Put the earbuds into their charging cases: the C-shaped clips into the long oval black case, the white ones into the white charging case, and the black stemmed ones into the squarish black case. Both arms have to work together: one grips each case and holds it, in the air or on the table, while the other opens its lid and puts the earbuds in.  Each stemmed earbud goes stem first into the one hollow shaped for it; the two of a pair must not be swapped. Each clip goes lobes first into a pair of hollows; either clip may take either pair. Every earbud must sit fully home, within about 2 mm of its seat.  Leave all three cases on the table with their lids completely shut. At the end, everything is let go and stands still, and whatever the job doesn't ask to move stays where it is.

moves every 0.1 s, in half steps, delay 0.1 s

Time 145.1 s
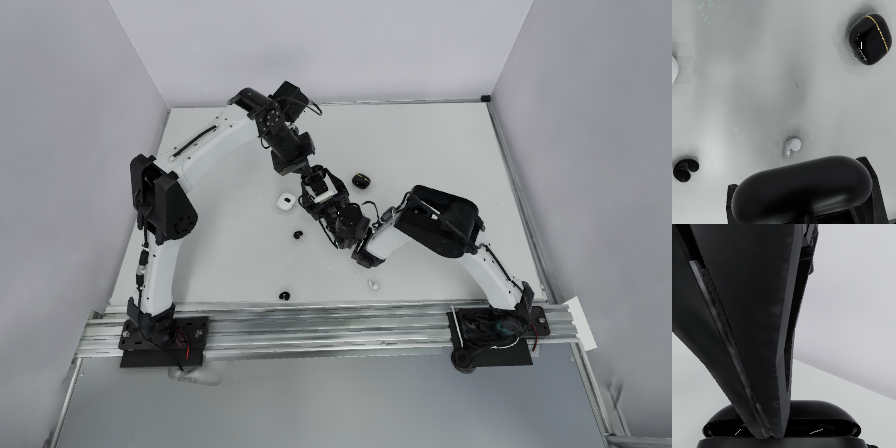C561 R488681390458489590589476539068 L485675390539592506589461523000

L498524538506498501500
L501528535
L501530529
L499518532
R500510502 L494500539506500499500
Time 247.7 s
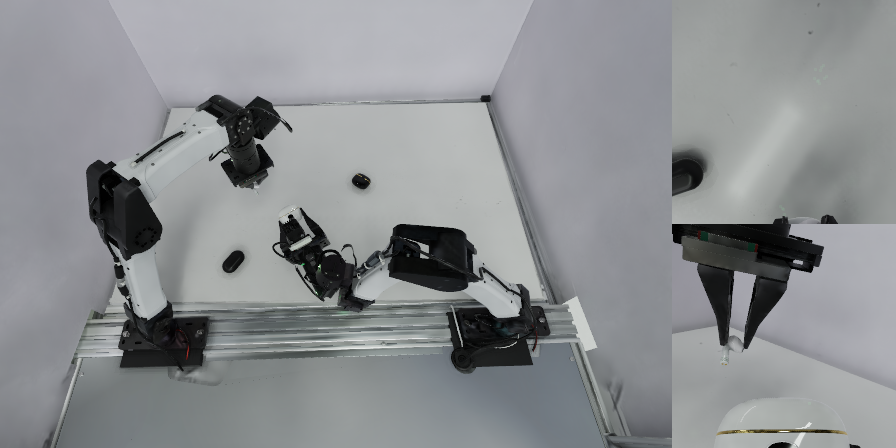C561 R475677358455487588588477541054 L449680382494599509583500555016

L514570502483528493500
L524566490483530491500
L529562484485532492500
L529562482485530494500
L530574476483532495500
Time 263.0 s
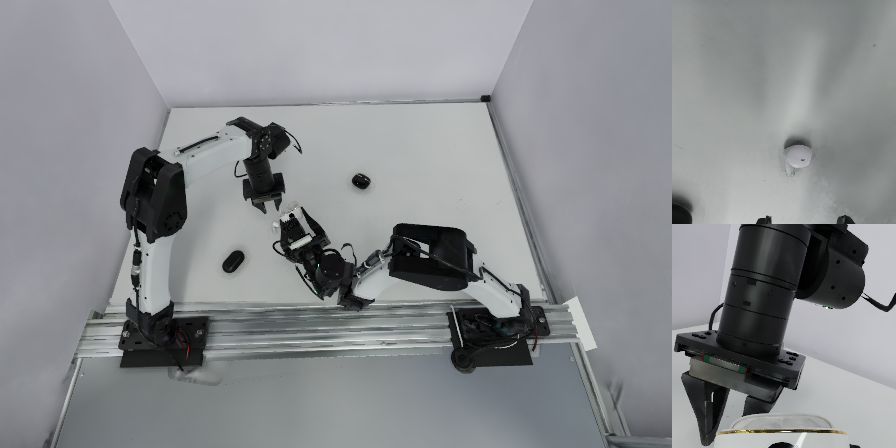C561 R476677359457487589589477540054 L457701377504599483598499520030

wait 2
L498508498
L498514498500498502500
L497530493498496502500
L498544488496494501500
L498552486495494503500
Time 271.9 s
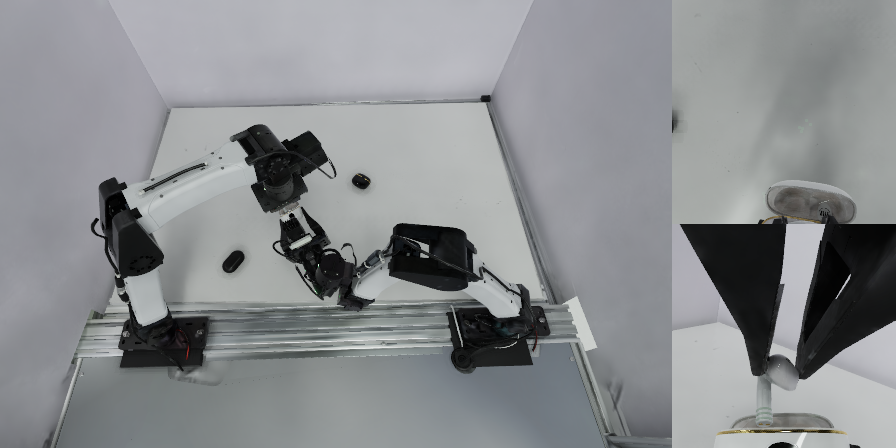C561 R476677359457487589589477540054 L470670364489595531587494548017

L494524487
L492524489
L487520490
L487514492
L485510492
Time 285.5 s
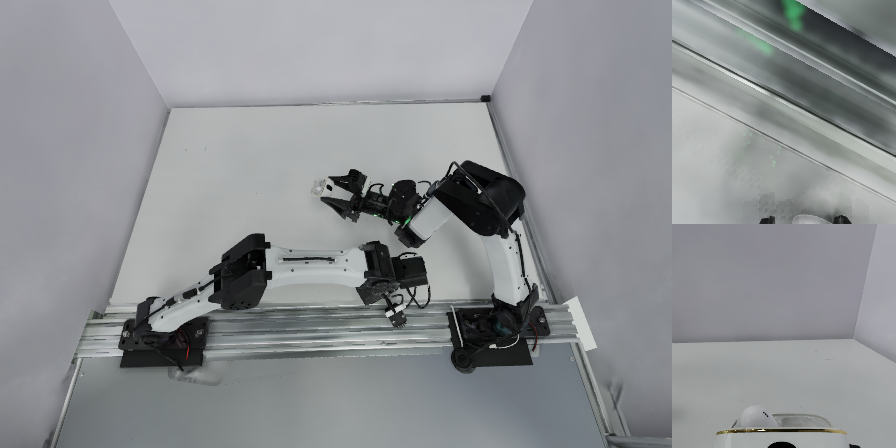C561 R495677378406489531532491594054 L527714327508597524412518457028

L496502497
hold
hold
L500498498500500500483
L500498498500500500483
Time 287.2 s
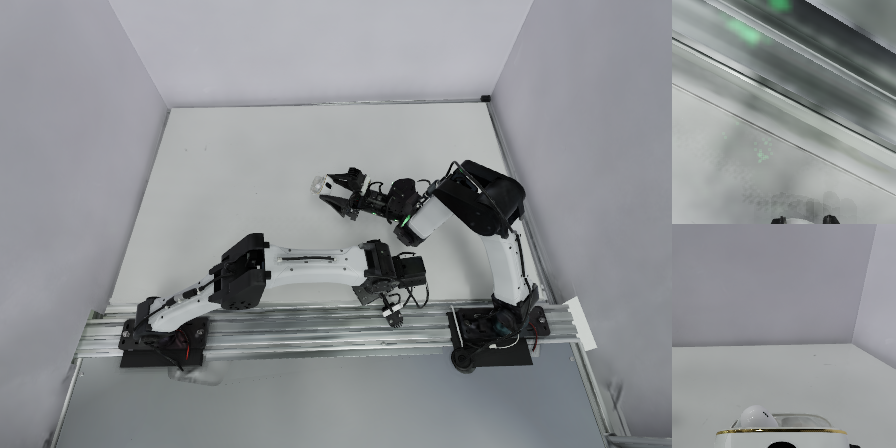C561 R494674380406487531533489594054 L523711327503597523413514452018

R451528514505504495490 L484362534502468472490
R443532515505506495490 L479366533504468472490
R428534517507506493490 L467374531502464474490
R420534518509508493490 L459388530502464478490
R416532521511510494490 L455400527501464480490
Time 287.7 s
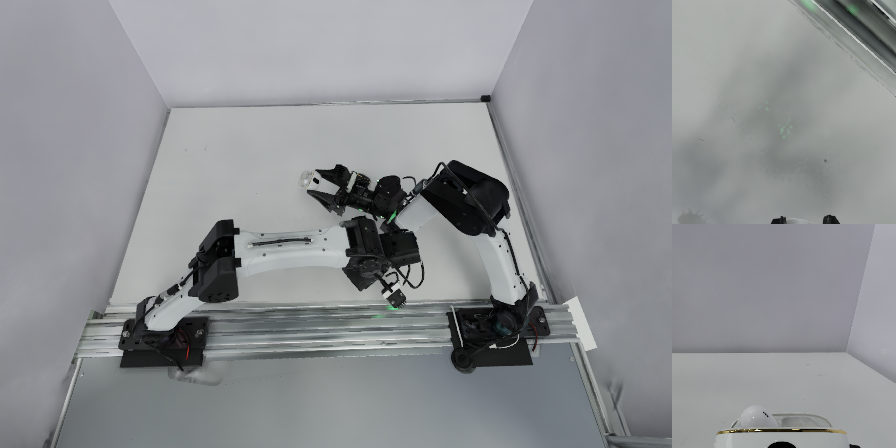C561 R484676384407484533535485592054 L520693331511596525425524438018

R418536517509510491490 L449400530502460478490
R425542512508510491490 L445396530502458476490
R438538508506510491490 L449404528502462476490
R451534504506508491490 L450406533502458476490
R462532500504508490490 L446414534502454476490
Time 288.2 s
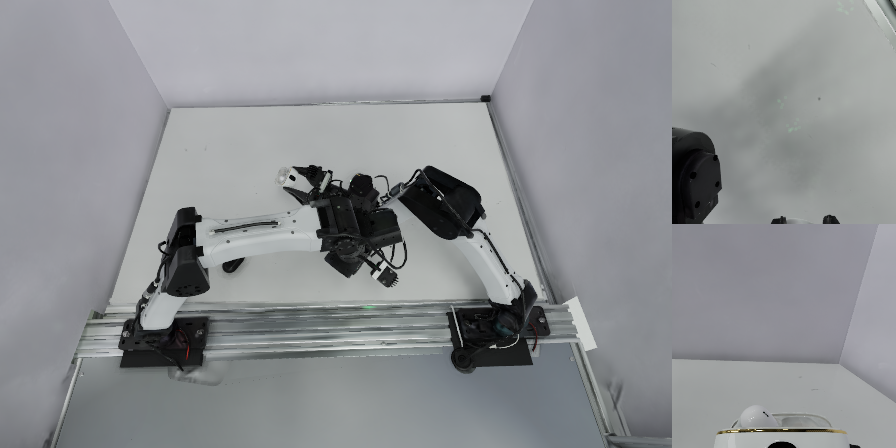C561 R470679388408483536540480590054 L511680335513595527442529424018

R474526498503506492490 L447428540502448478490
R483524495501504494490 L449438542502444478490
R489524492501502494490 L456446546502442478490
R491522491 L458454548502440478490
R489520490 L458458548503440480490
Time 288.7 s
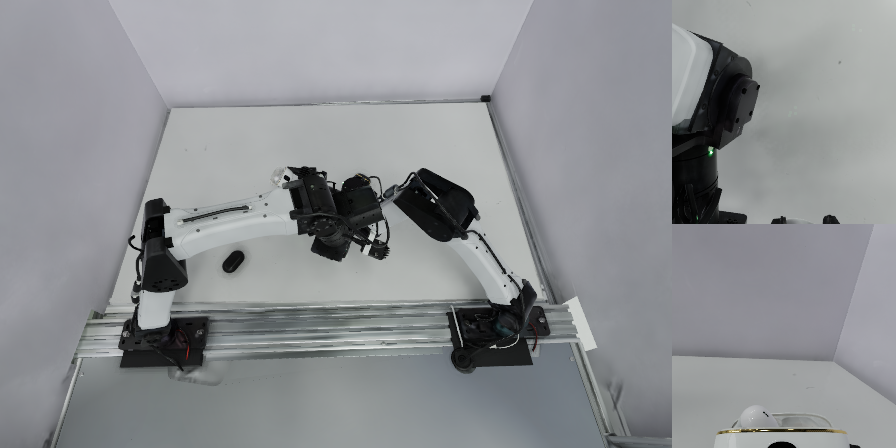C561 R468680389409483539542478588054 L503673341513595528470531410018

R490518488 L458456548503438478490
R490518488 L458454546503438478490
R493512491 L457452544503440478490
R498506498 L457452544505440479490
L455454543505440479490
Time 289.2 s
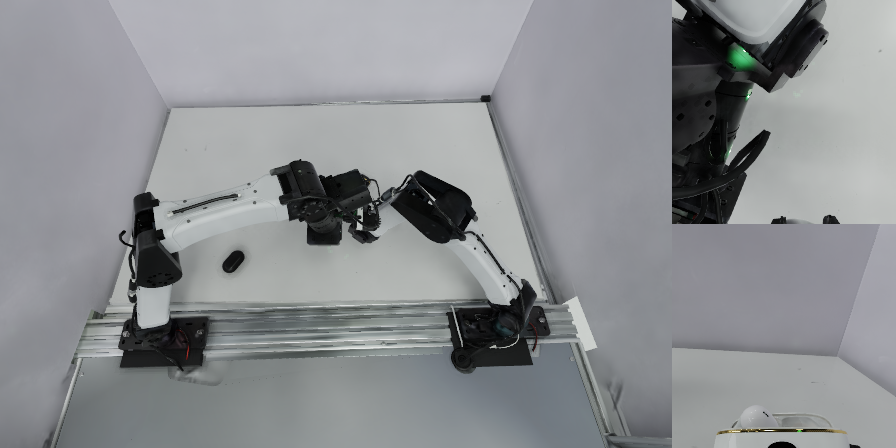C561 R467682387409485538541477588054 L497670348510595530504530405018

R504498503 L455456543505440479490
R502498502 L453456543505440479490
L453456543507438479490
L451456541507438479490
L451456539507438479490
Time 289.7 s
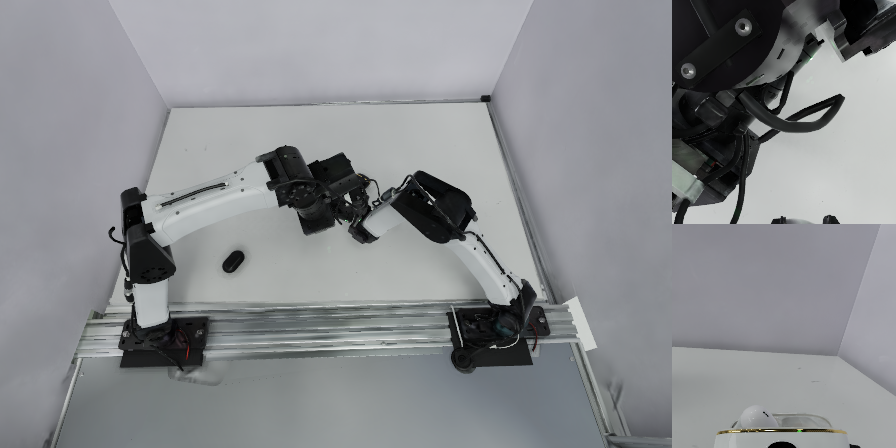C561 R467682387409485538541477588054 L491668354507594532538527411018

L449456538509440479490
L449456538510440477490
L447456538510440477490
L447456538510440477490
L447456538511440480490
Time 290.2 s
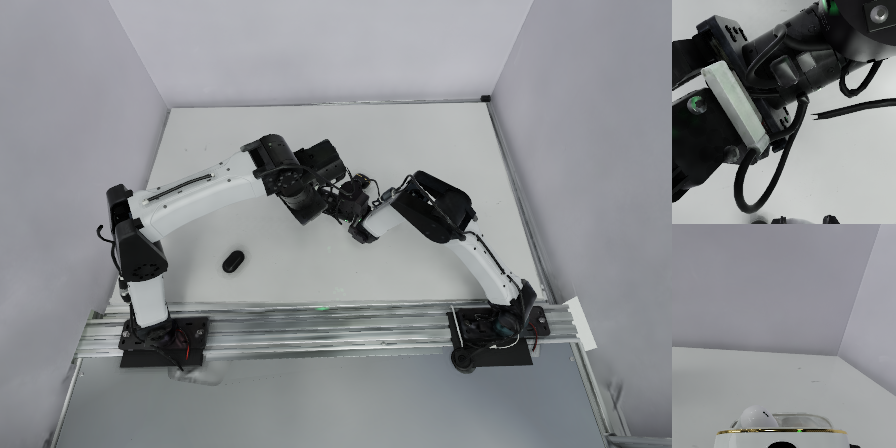C561 R467682387409485538541477588054 L484665359505594534567522429018

L448460536511440480490
L446460534511440480490
L446460534511440480490
L444458534511438480490
L444460532513438480490
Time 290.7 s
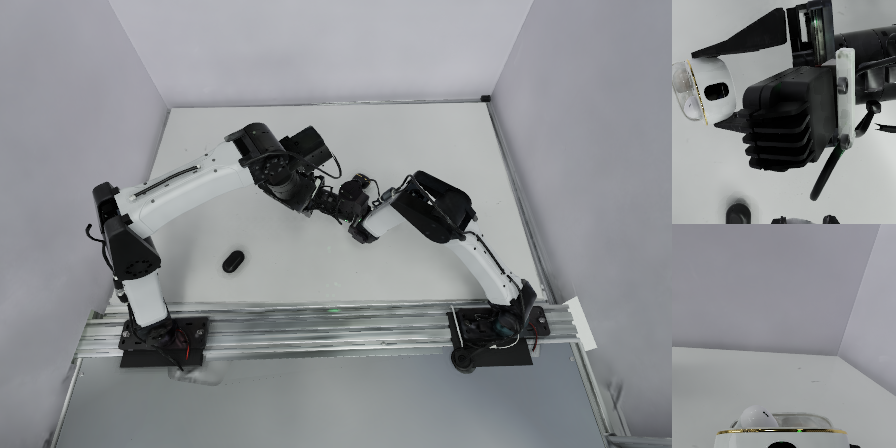C561 R467682387409485538541477588054 L477662364501594535588516455018

L443460529513440480490
L443460529513440480490
L441458529513440480490
L441460529515440480490
L441462525515440480490
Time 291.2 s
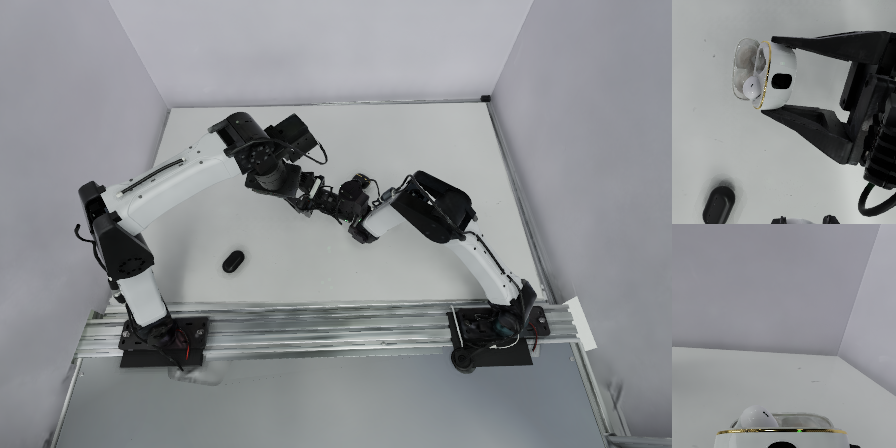C561 R467682387409485538541477588054 L469660368498593536599507487018

L442462523515440480490
L442460523515440480490
L439462525515440480490
L440464523517440482490
L443470525517440482490
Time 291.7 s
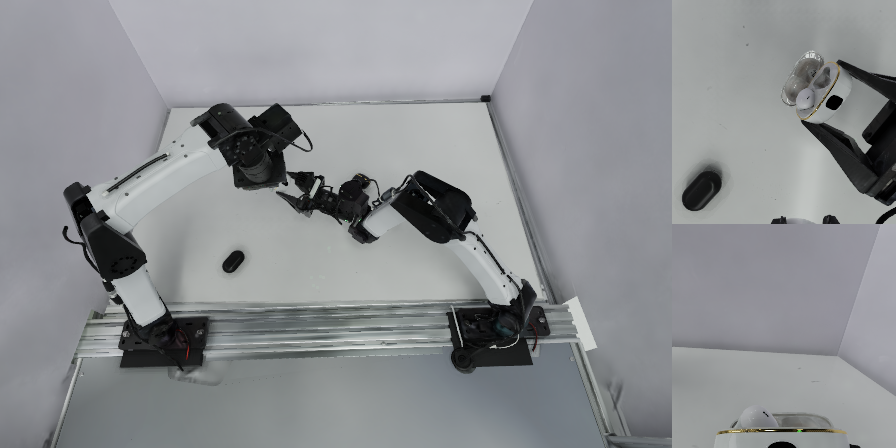C561 R467682387409485538541477588054 L461657371495593537598497520018

L447474528517440484490
L457486540514438486490
L464496549512438488490
L476512561511438492490
L488528573509438493490
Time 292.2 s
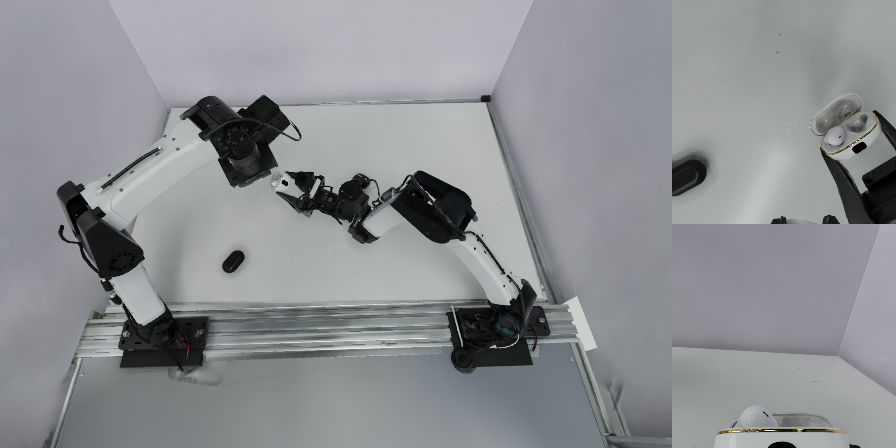C561 R467682387409485538541477588054 L456658376490592537585489552018

L494540578509438497490
L492538576511442498490
L487520557512454498490
L487514544512462498490
L488506537514468500490
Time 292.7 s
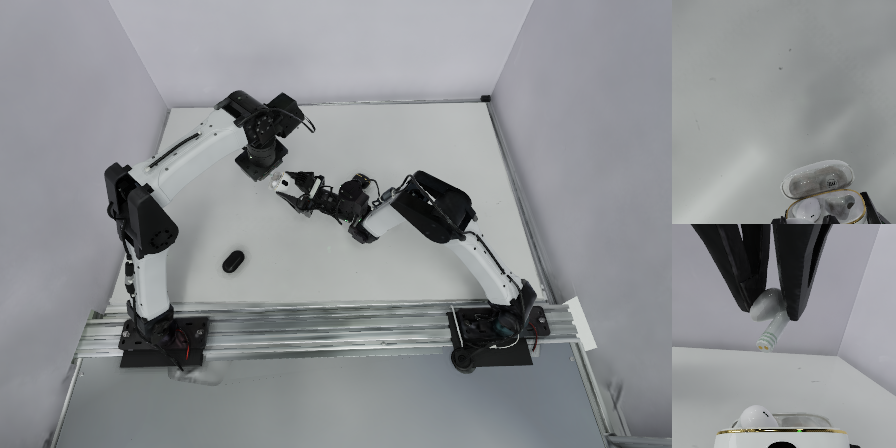C561 R467682387409485538541477588054 L457669386481593531566489574018

L492508537514472500490
L491508533512478502490
L491506529512482502490
L494498527512486502490
L498496526514490502490
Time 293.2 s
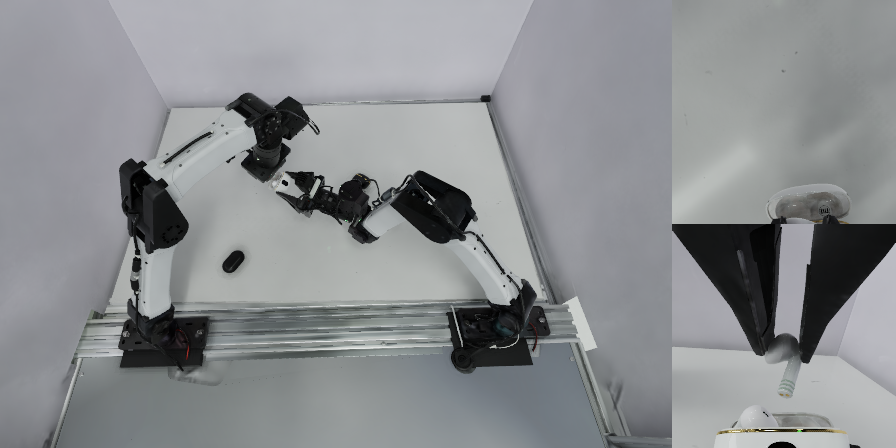C561 R467682387409485538541477588054 L458674388478593529557489581018

L500498526514490502490
L498498522514492502490
L501498520514494502490
L503498519514496502490
L499496516512498504490
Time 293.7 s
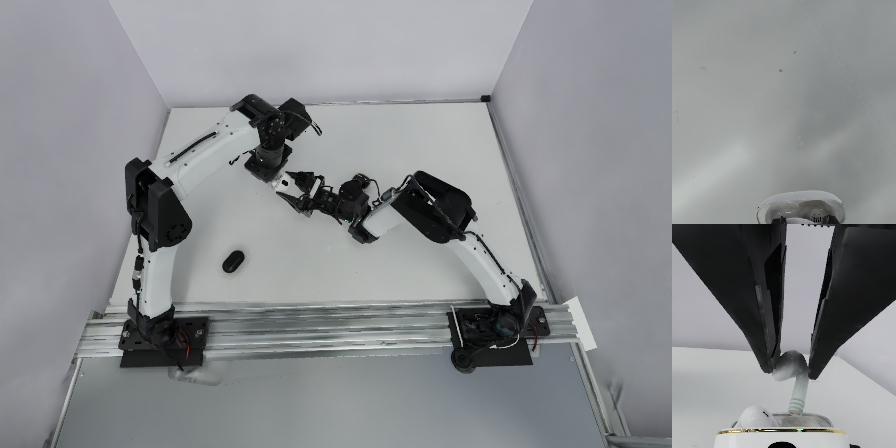C561 R467682387409485538541477588054 L459675390478593529554487583018

L497498516510498504490
L494498515509498506490
L496496514509498506490
L496496514509498506490
L496494514509498506490
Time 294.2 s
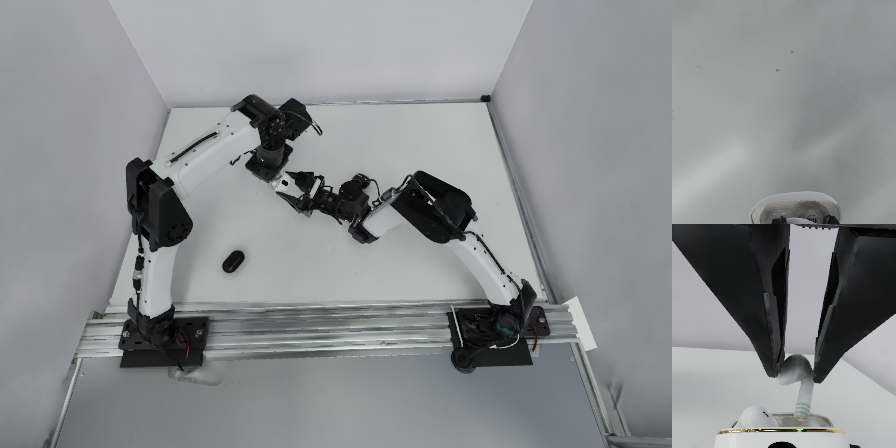C561 R467682387409485538541477588054 L459676390477593529554487583018

L496494514510498504490
L496494510508500503490
L499494506
L498496502
hold
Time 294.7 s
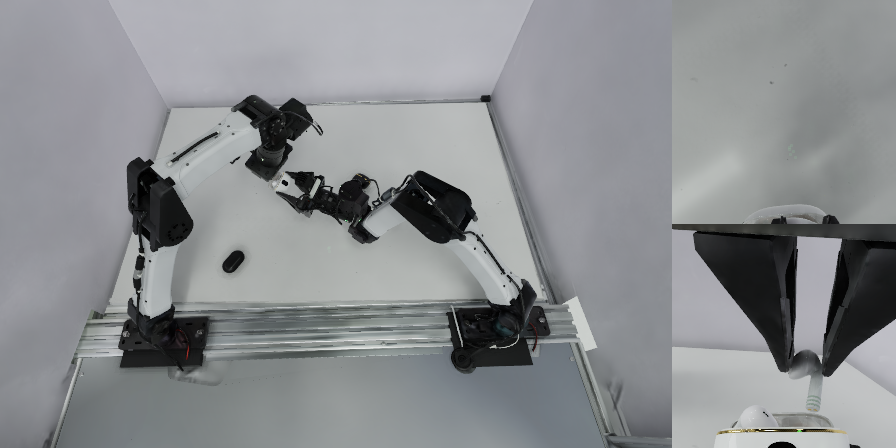C561 R467682387409485538541477588054 L458675392475591533553484583018

hold
hold
L499500494502502500490
L498500489508502501490
L502498490508502501490
L509484493511502498490
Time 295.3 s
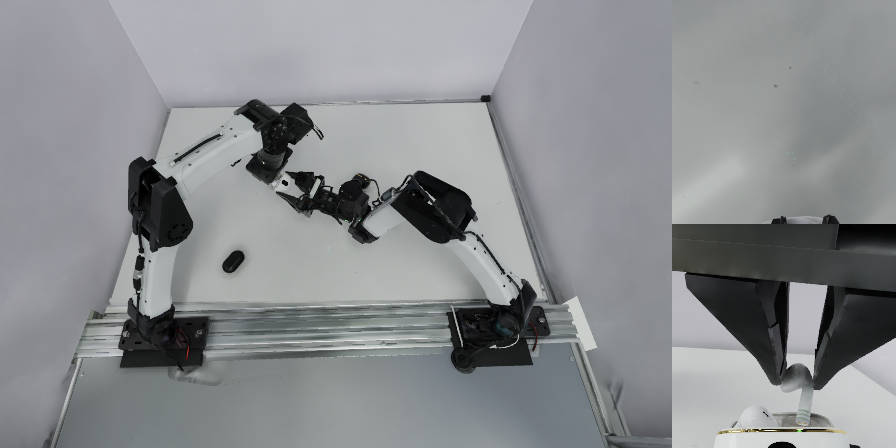C561 R467682387409485538541477588054 L457679390472591532555488583018

L516474501511500494490
L514478500509498493490
L512482498507498495490
L515484496505498495490
L517486497505498495490
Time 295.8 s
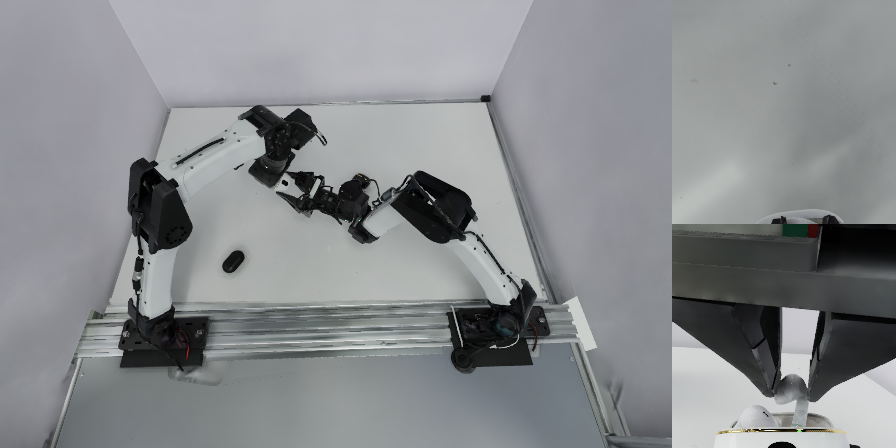C561 R467682387409485538541477588054 L459678390472589535555485582018

L519488497503498492490
L521490497504496490490
L523492498504496488490
L525494498504494486490
L527496498504492486490
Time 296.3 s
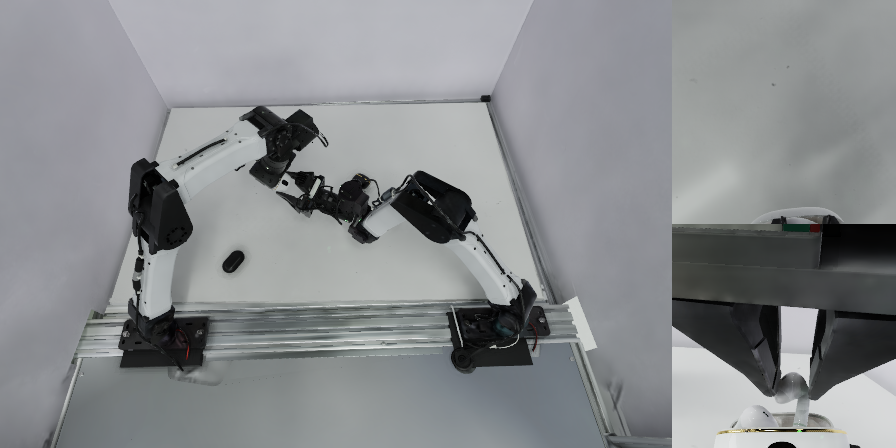C561 R467682387409485539541477588054 L459678390471589536553483583018

L525498498505484481490
L522498500508478477490
L524498504505482479490
L525498506503488482490
L525498506503494484490
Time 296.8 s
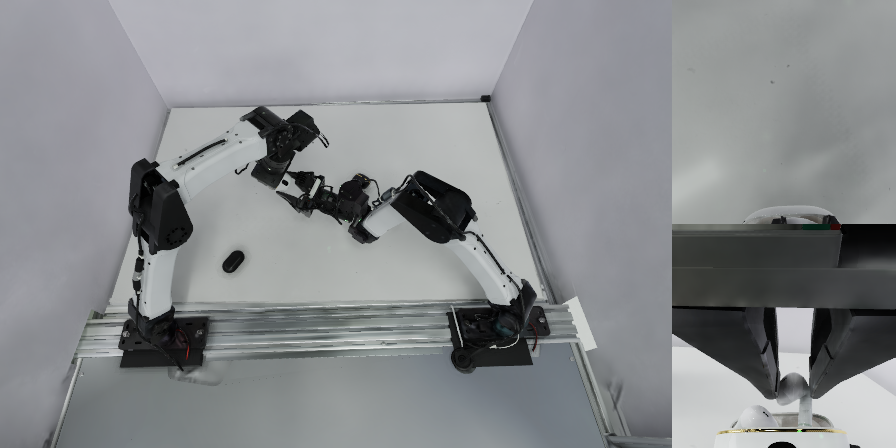C561 R467682387409485539542477588054 L459678390472588537544478587018

L527498508500498486504
L525500510500500486490
L523502510500500488494
L521506507500500488494
L523506506500500488494
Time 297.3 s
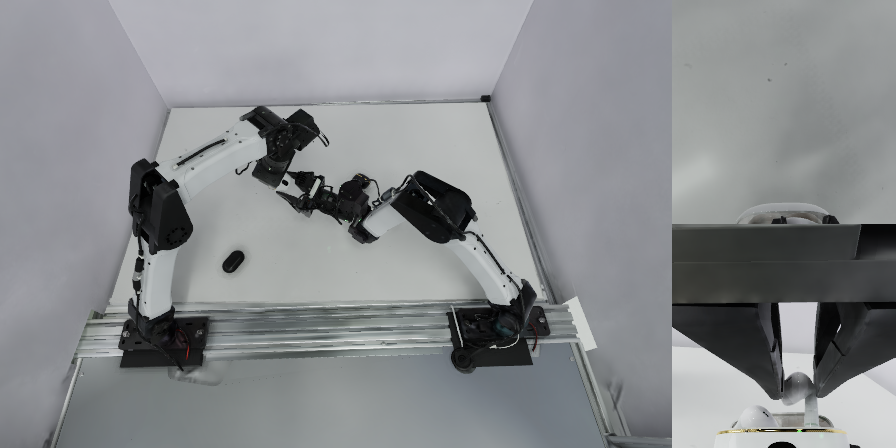C561 R467682387409485539541477588054 L460678391472588537543476587018

L528504502500502488490
L533502499500502488490
L531502499500502488504
L533500497500502488500
L535498496498502489490
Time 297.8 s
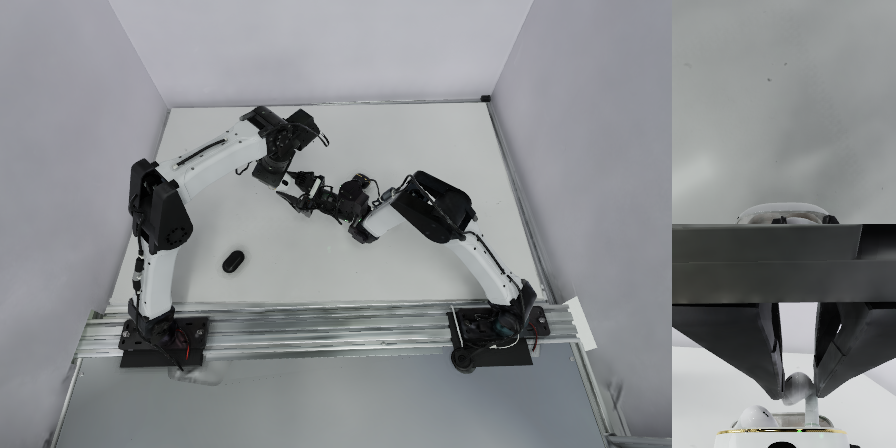C561 R467682387409486539541477588054 L460678391472588537542476587018

L535498494498502489490
L535498494498502489504
L530508491496502489500
L521512495497500491490
L517514497497500491490
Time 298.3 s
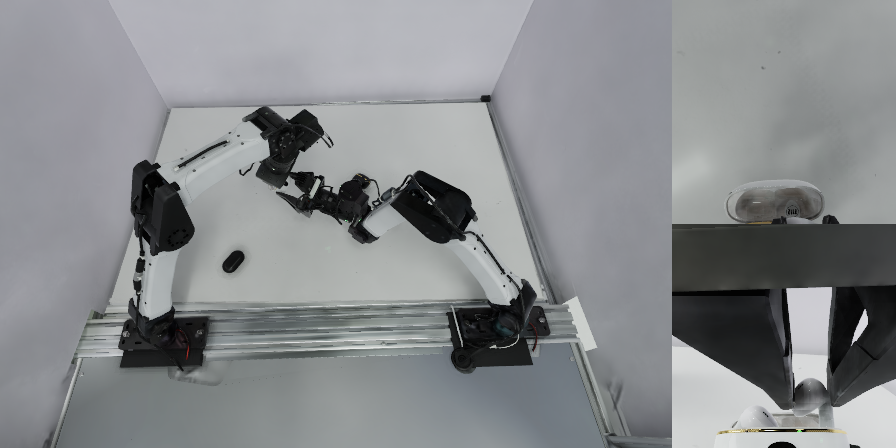C561 R467682387409485538541477588054 L463677390474589539543474587018

L515518494495500493504
L513516496495500493500
L513510496497500493490
L513510496497500493490
L513510496497500493504
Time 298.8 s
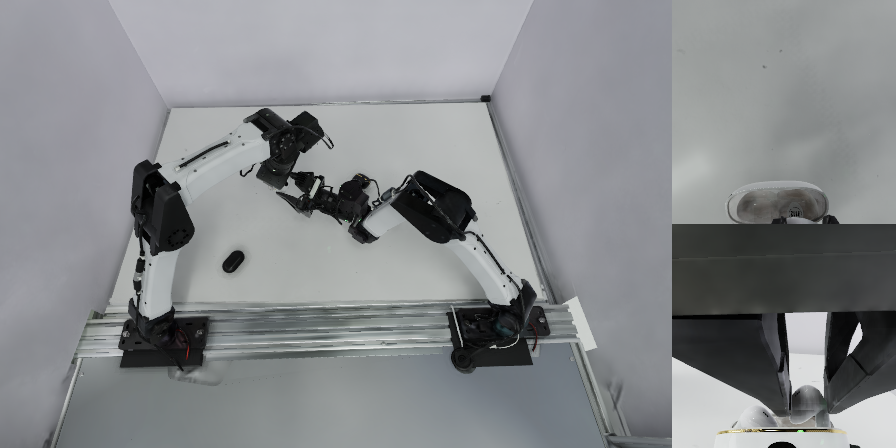C561 R467683387409486538541477588054 L463678390474589539543475587018

L513508496497500493500
L512508498497500493490
L512508498497500493490
L512508498497500493504
L511506498497500495500
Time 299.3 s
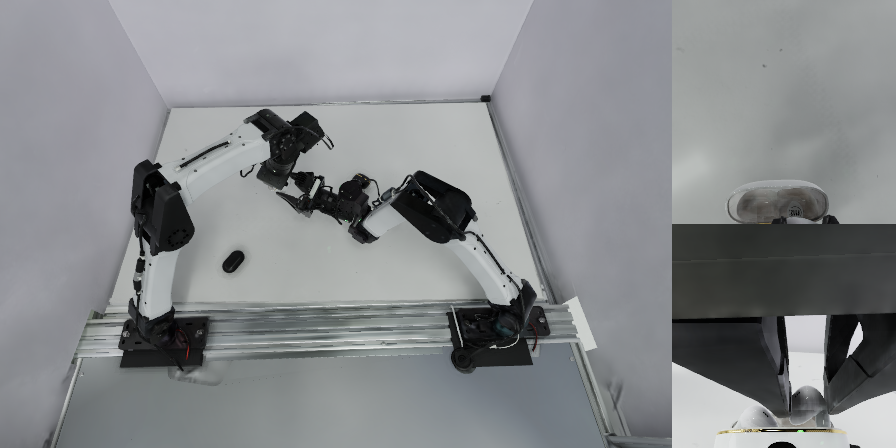C561 R467683387409486539541477588054 L464679390477590538542474587018

L500502500498500500490
hold
L500502500500500500504
L500502500500500500514
L500502500500500500507
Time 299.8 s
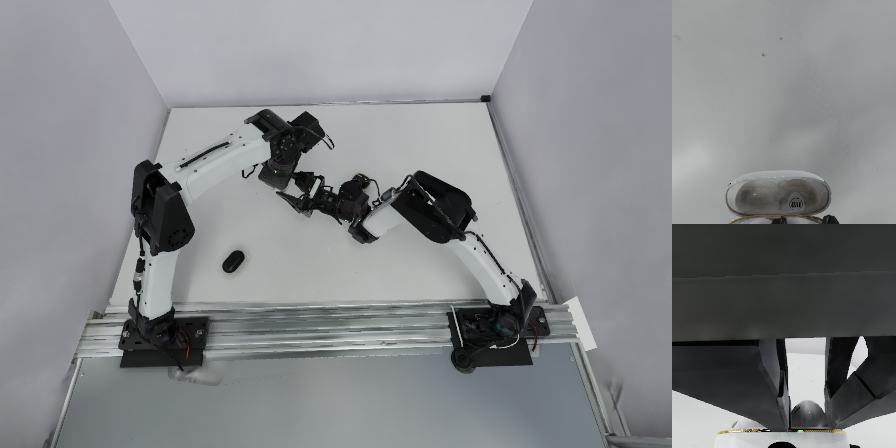C561 R467683387409486539541477588054 L464679390477590538542474587019

hold
L496502497
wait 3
L498498498
L499494496
R505494495 L499484492
R508490487 L502474486498500500500
R520482467498504500490 L503460480495502493500
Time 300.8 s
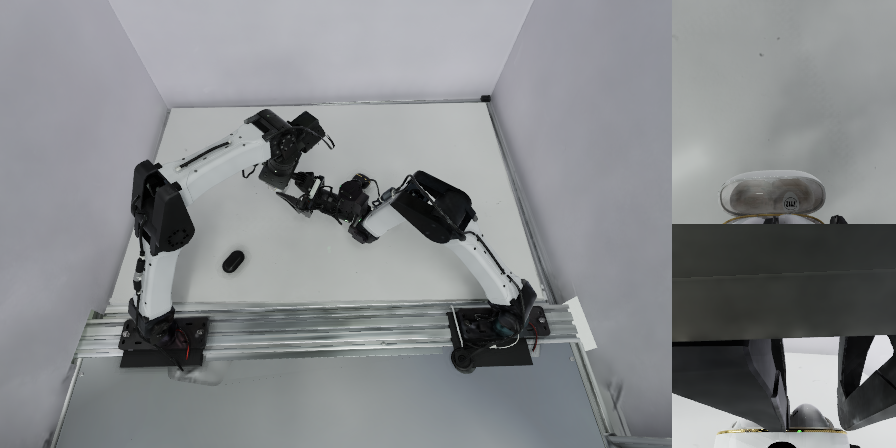C561 R467683387409486538541477588054 L465679390478590538541474587024

R531470448498506502490 L504448476492504489500
R542458430496508501490 L498444473488506484500
R545440424499510504490 L495440471487508480500
R546438430501510506490 L495438471489510478500
R553444436501512506490 L492430472490514472495
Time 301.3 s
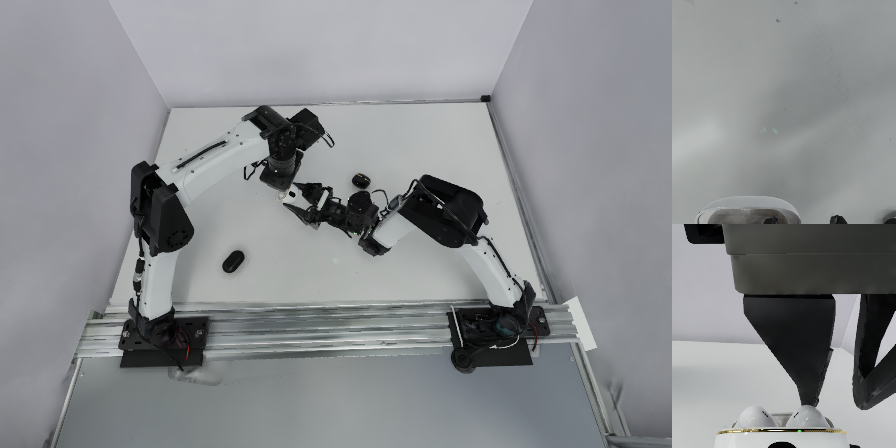C561 R474679374410487541543478588054 L468677384488595529542479588024

R560458441500512502490 L486428471489516470495
R562464443500512502490 L484438473488516472500
R563468445500512502490 L489438468487520468500
R563472449500512502490 L496436461488524464500
R553484460498512498490 L499428453489528458500
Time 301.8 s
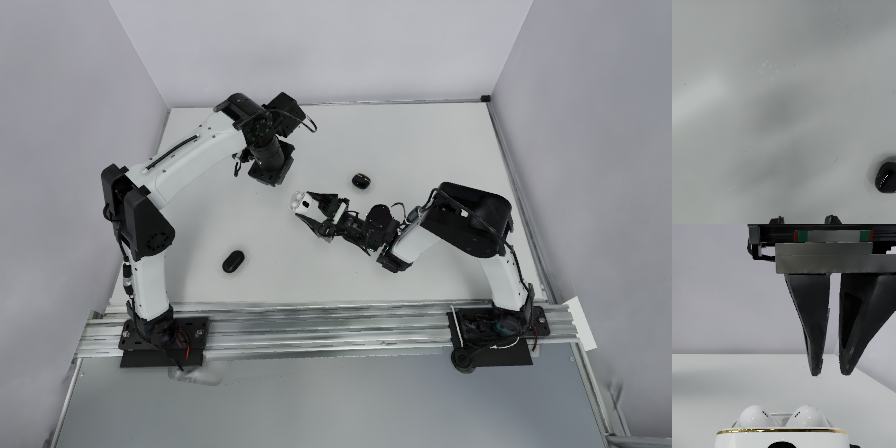C561 R484672362412485545547480586054 L468669379508598518544480588020

R543488472498510498490 L502420452491528452500
R526492488500508498490 L505414454494530450494
R517500495501506496490 L507414455496532449494
R511508498499504494490 L513430459494532450494
R509510497499504494490 L515448460491532452500
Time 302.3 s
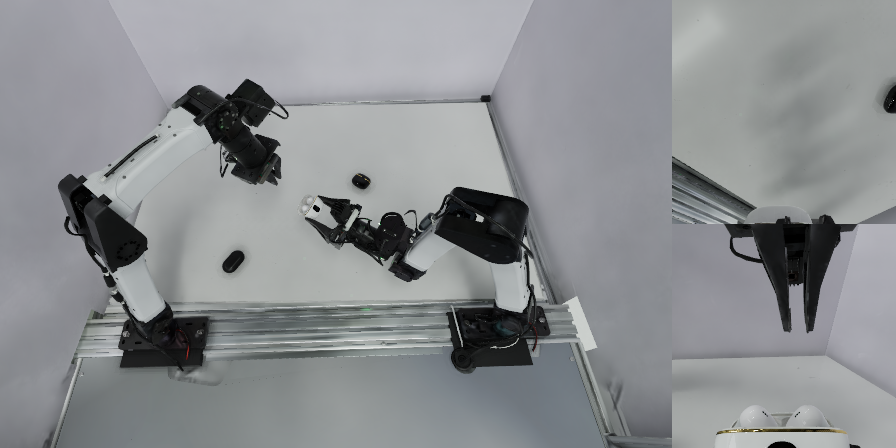C561 R488669359414484548550481584054 L468659370536593506549475583013

R507510495499502494490 L521476469485530455500
R507510495499502494490 L526496476481530456500
R505508495501502494490 L529512482474528457500
R502506498 L530526489472528457500
R500506500 L530536493468524456500
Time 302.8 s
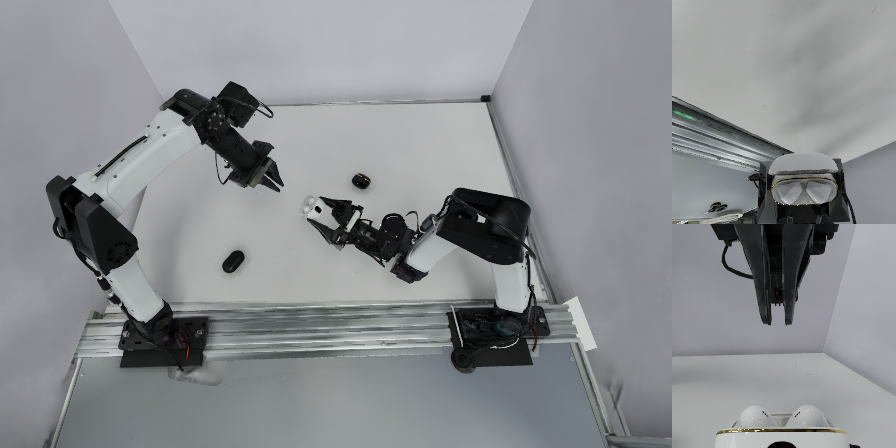C561 R489669359414484549551480584054 L471661366555582486554477581012

R500508500 L527540494467522456500
R500510500 L521516497479516464500
R500508500 L518506499482512461500
R498504500 L514500498482510459500
L510500500484508463500
